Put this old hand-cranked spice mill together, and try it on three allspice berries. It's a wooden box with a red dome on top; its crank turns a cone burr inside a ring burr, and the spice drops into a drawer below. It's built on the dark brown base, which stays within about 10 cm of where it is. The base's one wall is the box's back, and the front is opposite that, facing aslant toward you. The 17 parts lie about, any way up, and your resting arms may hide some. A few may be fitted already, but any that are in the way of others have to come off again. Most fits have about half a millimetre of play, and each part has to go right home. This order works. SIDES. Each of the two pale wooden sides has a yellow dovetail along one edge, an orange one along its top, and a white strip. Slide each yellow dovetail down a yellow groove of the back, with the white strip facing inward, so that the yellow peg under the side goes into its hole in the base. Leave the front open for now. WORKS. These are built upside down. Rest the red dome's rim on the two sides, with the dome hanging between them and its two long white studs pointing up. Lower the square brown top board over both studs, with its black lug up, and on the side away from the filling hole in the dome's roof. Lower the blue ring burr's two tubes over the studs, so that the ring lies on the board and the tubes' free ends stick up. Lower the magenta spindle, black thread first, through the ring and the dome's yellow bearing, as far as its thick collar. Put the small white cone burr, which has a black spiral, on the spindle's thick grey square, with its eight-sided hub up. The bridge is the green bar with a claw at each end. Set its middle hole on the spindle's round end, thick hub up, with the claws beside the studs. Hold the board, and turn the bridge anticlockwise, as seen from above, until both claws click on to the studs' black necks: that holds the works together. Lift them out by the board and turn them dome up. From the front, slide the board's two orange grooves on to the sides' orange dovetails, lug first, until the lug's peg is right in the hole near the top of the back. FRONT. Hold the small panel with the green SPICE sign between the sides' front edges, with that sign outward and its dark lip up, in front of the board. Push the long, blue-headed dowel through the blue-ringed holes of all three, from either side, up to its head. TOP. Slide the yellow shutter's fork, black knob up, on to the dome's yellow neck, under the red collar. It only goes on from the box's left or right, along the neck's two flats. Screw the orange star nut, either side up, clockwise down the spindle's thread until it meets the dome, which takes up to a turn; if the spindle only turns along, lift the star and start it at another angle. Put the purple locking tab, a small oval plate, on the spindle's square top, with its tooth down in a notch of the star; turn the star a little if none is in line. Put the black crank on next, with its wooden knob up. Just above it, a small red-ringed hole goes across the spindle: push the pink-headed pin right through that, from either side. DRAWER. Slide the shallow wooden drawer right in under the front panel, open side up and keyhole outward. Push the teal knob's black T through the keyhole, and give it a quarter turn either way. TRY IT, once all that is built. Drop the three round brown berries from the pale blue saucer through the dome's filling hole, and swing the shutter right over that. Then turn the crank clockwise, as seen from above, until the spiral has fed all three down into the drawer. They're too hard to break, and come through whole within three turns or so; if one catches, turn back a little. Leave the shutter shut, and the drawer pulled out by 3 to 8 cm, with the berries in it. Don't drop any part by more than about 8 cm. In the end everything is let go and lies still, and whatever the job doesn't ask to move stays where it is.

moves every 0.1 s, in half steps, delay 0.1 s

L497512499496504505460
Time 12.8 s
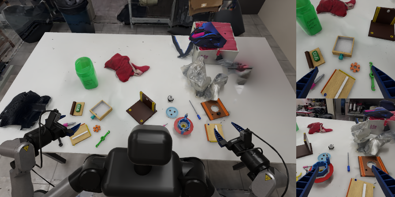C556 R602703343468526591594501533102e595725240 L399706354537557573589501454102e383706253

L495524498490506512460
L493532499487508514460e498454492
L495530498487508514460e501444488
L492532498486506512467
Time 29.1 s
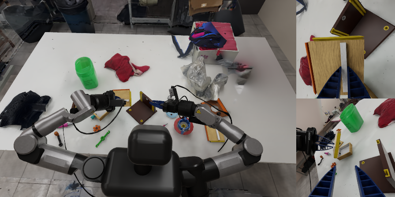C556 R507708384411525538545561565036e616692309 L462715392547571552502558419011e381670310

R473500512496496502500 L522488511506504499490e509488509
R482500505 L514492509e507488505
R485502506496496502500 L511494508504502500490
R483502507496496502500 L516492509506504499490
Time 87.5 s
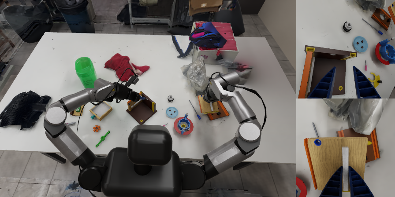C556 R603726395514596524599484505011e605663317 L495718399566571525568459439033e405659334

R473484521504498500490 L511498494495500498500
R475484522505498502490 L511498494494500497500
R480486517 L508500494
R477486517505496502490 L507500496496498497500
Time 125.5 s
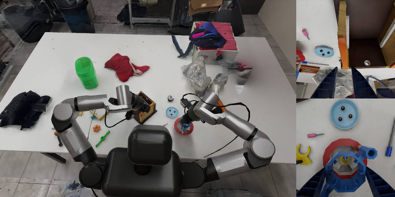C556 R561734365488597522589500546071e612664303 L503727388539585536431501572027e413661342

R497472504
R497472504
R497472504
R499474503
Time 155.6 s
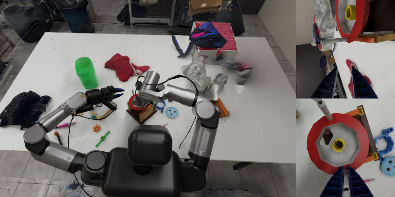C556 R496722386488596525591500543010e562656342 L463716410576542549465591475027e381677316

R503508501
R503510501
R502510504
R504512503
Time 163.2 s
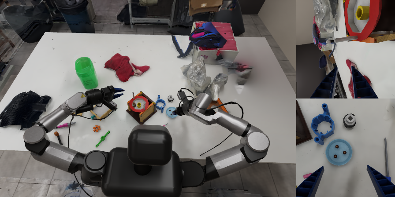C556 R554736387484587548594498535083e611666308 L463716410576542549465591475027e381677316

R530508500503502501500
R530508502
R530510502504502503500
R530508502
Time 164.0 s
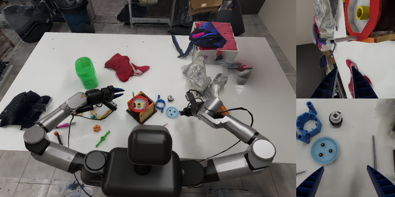C556 R566739388483584552594498534083e615668299 L463716410576542549465591475027e381677316

R530510502503502501500
R530508502
R532508501503502501500
R530508502
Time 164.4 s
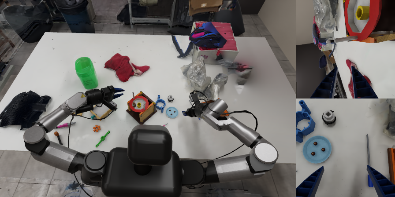C556 R571740389483583553594498534083e616668296 L463716410576542549465591475027e381677316

R530510502501504502500
R531508504502504504500
R529508503
R530508502503502501500
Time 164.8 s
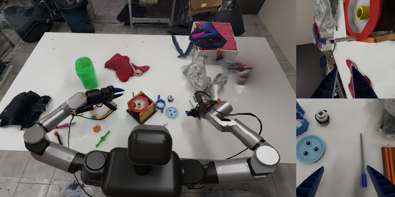C556 R577741390482581556595498533083e616668292 L463716410576542549465591475027e381677316

R530508502504502503500
R532510501
R532508501503504501500
R530508502
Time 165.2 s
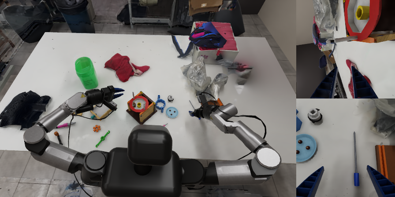C556 R583742390482580558595499532083e617669290 L463716410576542549465591475027e381677316

R530508502503502501500
R531508504
R530508502504502503500
R530508502
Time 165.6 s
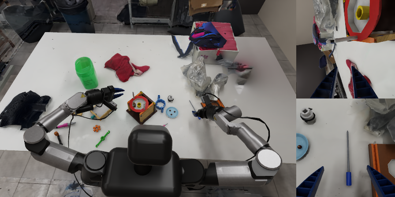C556 R588744391482578560595498531083e617669288 L463716410576542549465591475027e381677316

R532510501501504502500
R531508504503504501500
R530508502504502503500
R530508502
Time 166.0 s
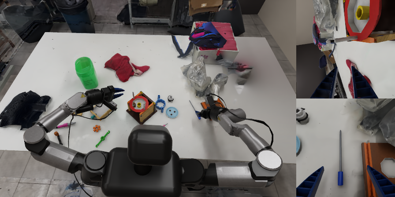C556 R594745392482576562595498530083e617669286 L463716410576542549465591475027e381677316

R533508503503504501500
R531508504
R530510500501502502500
R519506501
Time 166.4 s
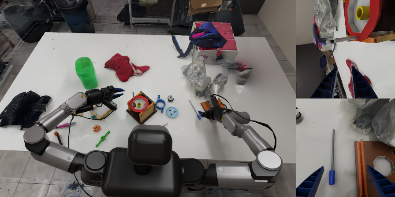C556 R600746392482575564596499529083e617669285 L463716410576542549465591475027e381677316

R517506502501502502500
R519504501
R523506501503502501500
R519506501
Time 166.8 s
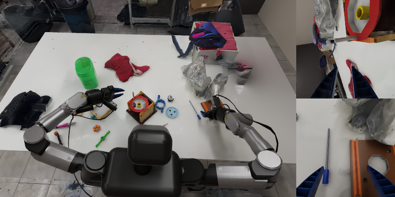C556 R603747393481574564596499529083e617669285 L463716410576542549465591475027e381677316

R518506500
R517504502501502502500
R514504501
R513506500
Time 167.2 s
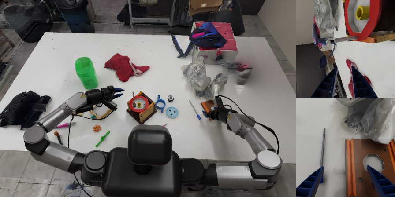C556 R607748393481573566596499528083e618670285 L463716410576542549465591475027e381677316

R512504501501500502500
R510504502
R510504502
R508502502503500501500
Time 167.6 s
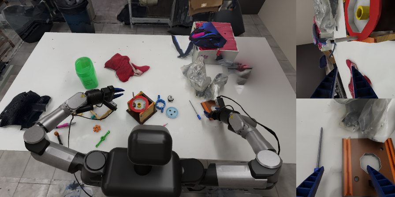C556 R609748393481572566596500528083e618670285 L463716410576542549465591475027e381677316

R508502502
R510504502
R510502502
R510502502
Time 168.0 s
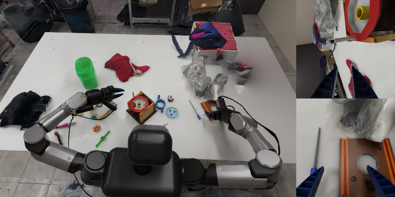C556 R611749394481571567596499528083e618670285 L463716410576542549465591475027e381677316

R508504502501502502500
R508504502
R507502501
R504502500
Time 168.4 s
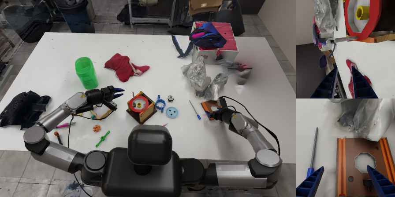C556 R613749394481571568596500527083e618670286 L463716410576542549465591475027e381677316

hold
hold
hold
R498510505
R498518508
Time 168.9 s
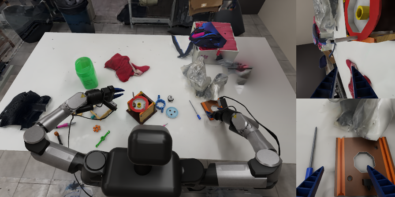C556 R613749394481571568596500527083e618670286 L463716410576542549465591475027e381677316

R497520506
R498520505
R498518505
R498518505
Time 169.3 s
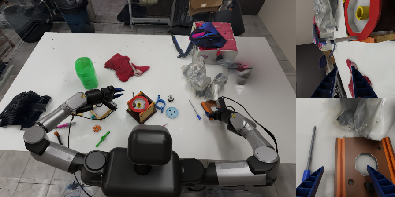C556 R612753396481571568596500528083e618671289 L463716410576542549465591475027e381677316

R500516504
R499514503
R499510503
R499510503
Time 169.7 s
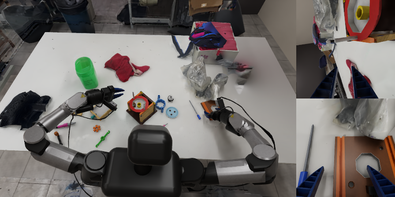C556 R612756396481571568596500527083e618672291 L463716410576542549465591475027e381677316

R500508504
R500510504
R498508505
R500510504
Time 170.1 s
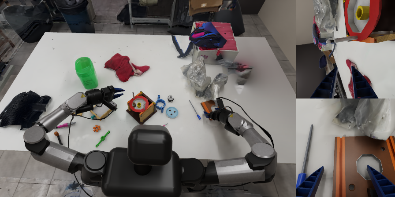C556 R612757397481571568596500528083e618672292 L463716410576542549465591475027e381677316

R500510504
R500510504
R497508504
R498508505
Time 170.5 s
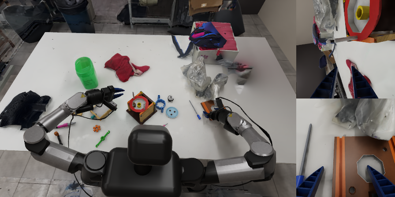C556 R612759398481571568596500528083e618673294 L463716410576542549465591475027e381677316

R500510504
R500510504
R501506502
hold
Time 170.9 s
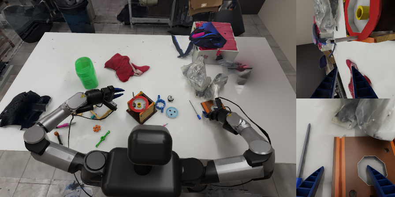C556 R611760399481571568596500528083e618673295 L463716410576542549465591475027e381677316

R500500500502500499460
R500500500502500499460
R499502498500500500460
R502500499500500500460
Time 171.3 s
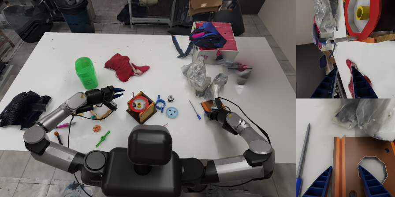C556 R611760400481571568596499528050e618673295 L463716410576542549465591475027e381677316

R500500500500500500460
R500500500500500500460
R500500500500500500460
hold
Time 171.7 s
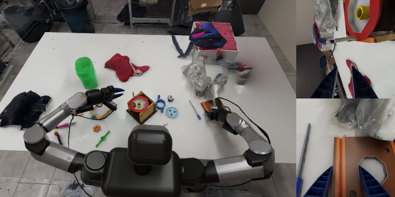C556 R611760400481571568596499528049e618673295 L463716410576542549465591475027e381677316

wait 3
R501500497 L491492496503500496500
R502498495 L484486491504500491500
R502496495 L478484489505498488500
R500494496 L479486486505500488500
R500494496 L479486486506500490500
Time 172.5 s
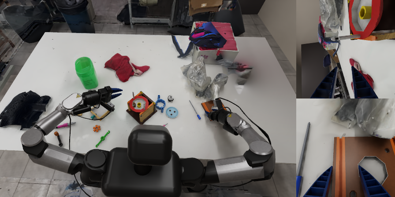C556 R612760399481571568596499527049e618673294 L461714408578537551470593479027e380677313

R499494498 L486492491502500495500
R502494495 L486492491501500493500
R504494486 L484486491504500491500
R506494481 L476486490506498490500
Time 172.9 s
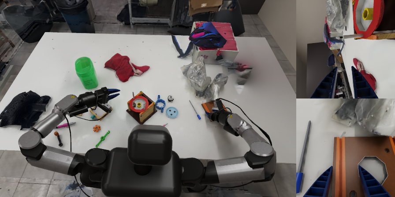C556 R612760397481571568596499528049e618673293 L457711406580530552476596482027e378676309

R505496479 L480484488505500488500
R506496481 L479486486503500489500
R503496489 L486492494503498494500
R502490487 L493500499
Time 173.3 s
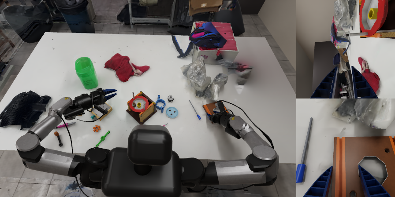C556 R613759393481571568596499528049e618672289 L453707404582521553483598486027e378675305

R502484483
R504478482
R502474483
R502472483
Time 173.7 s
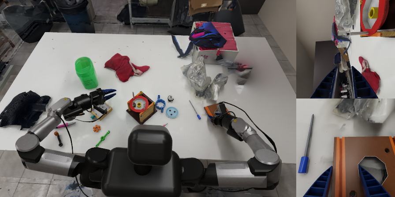C556 R614757388481571567596500527049e618671285 L453707403582521553484598487027e378675305

R501480493e495484491
R496478497502496499490e495484496
R493482488
R493474486500496500490
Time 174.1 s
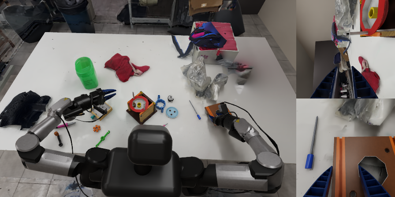C556 R614753386480571567596500529049e617668282 L453707403582521553484598486027e378675305

R490470490500494500490
R491470491
R490468494502496499490
R491470491502496499490
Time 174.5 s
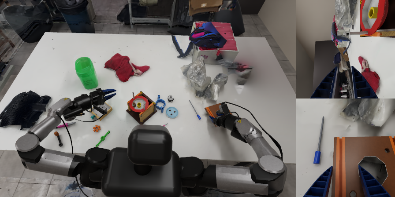C556 R613749383478572566595500531049e616666278 L453707403582521553484598486027e378675305

R487470493502494499490
R481472494499492498490
R479472495499492498490
R479472495502494499490
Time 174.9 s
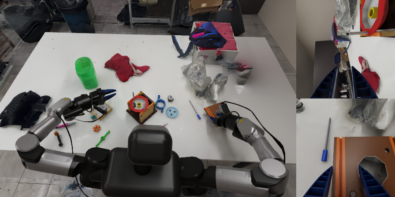C556 R610744380476573564594500535049e615665275 L453707403582521553484598486027e378675305

R482474491502494499490
R480474492499492498490
R481472494501492497490
R482476496502494499490
